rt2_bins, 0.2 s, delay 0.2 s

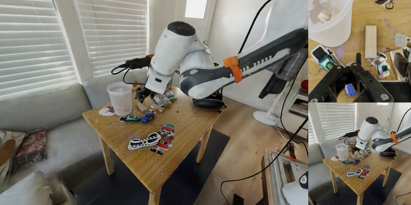R 700 116 83, 50 -18 -85, -32 -95 1, 57. Camera 384 514 376, 48 -70 -52, -82 -57 1

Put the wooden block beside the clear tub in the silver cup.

0 132 127 117 127 128 128 90
